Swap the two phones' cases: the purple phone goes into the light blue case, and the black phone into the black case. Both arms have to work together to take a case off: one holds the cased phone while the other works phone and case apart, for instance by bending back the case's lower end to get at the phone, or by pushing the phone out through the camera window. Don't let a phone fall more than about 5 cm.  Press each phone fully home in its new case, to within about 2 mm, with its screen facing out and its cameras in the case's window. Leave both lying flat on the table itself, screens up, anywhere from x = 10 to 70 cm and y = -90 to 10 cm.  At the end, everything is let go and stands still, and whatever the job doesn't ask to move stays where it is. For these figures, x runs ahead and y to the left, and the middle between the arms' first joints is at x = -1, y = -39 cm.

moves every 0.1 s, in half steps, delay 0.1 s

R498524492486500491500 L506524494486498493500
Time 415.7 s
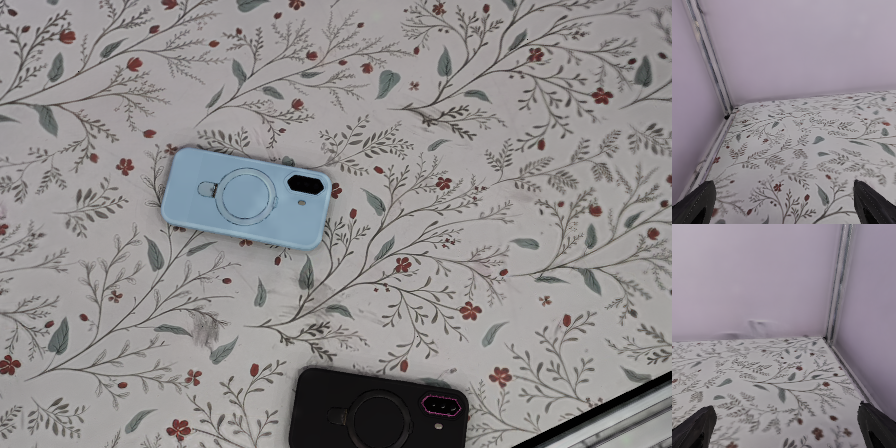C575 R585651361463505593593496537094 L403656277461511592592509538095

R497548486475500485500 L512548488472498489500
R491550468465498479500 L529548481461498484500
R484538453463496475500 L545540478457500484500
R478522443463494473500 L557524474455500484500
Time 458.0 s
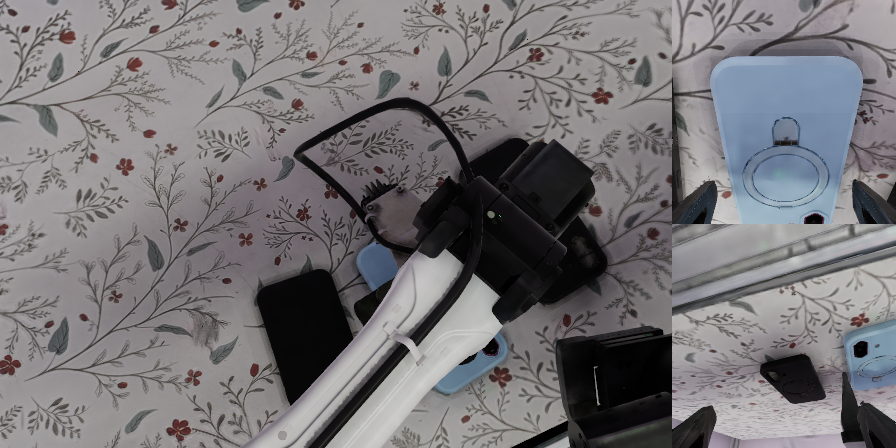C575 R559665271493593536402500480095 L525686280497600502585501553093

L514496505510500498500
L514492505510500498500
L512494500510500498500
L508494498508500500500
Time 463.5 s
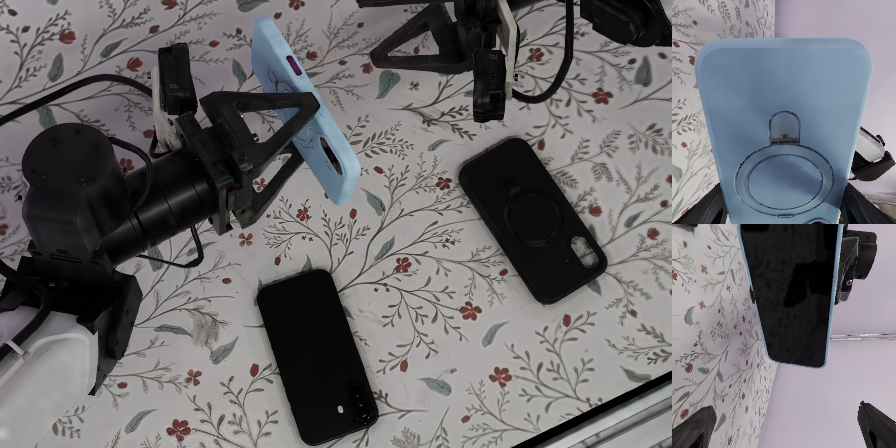C575 R506654336407510465490401500095 L497653313584511553508401507075

R444480496507484528500 L484488497521510481490
R441476468507490520500 L492486494518508489490
R446468444505488514500 L498478492518508493490
R447464428506486512500 L500474490520508495490
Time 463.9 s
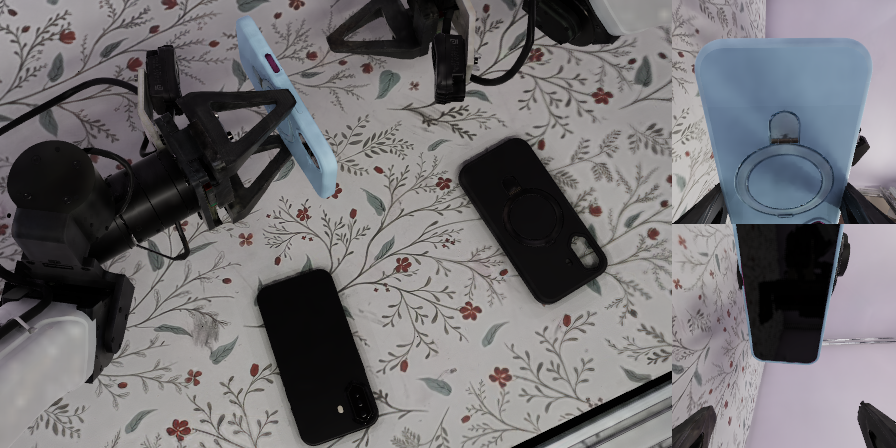C575 R499656336408502460498400499095 L495655314585505553502400507075

R460470446506490510500 L498476492518506495490
R475478471504496506500 L498478492518506495490
R486480491504500506500 L498480492516506497490
R490480500504500506500 L498482494516506497490
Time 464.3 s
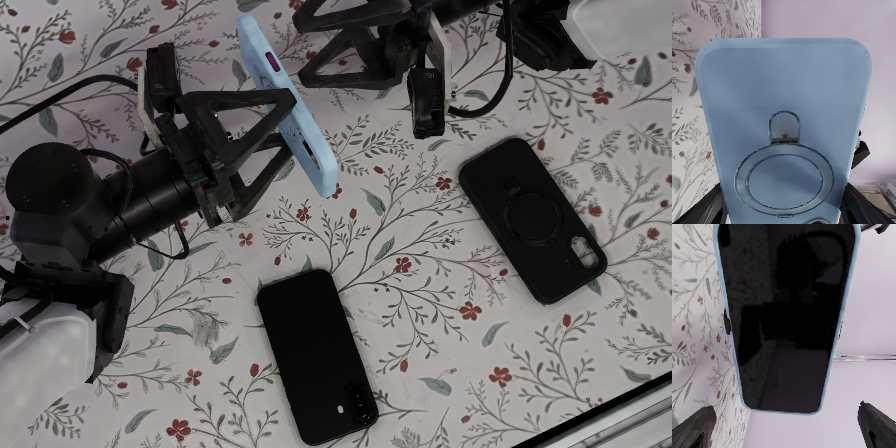C575 R495655329410501456500400498095 L495654314585504552501400505075

R490482498504500506500 L498482494514504497490
R490480498504500506500 L498482496514502497490
R490482498504500506500 L500482498512502498490
R492482498502500506500 L500484498510500498490
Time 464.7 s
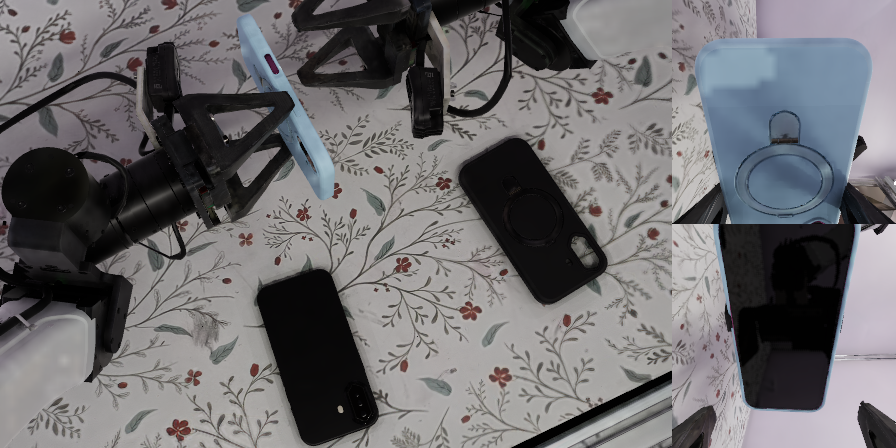C575 R495654330410501456500400497095 L495653313586500551500400501075

R492486496 L500490500
R494492494 L498496500
R496498496
L498504500
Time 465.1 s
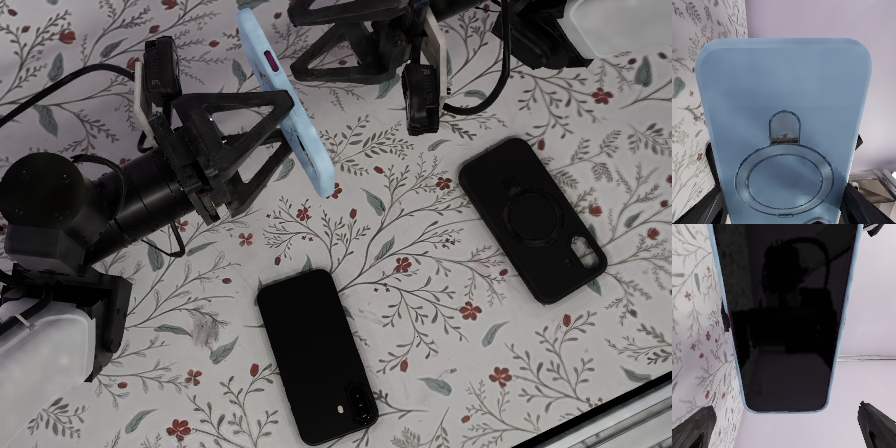C575 R494652329410499456503400497095 L495652313586498550499400497075

R500504502 L498506500
L498506500
L500506500
L500506502
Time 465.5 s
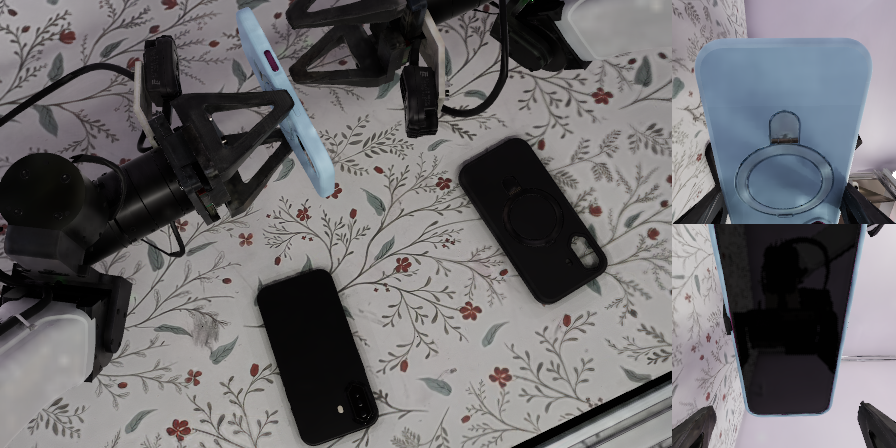C575 R494652329410499456503400497095 L495652313586498550499400498075

L500506500
L500506500
L500506500
R498500500 L500504500
R496500496 L500504500
R490498488 L500504500
R485498479500502500500
R479498469
R475498463
R479500465
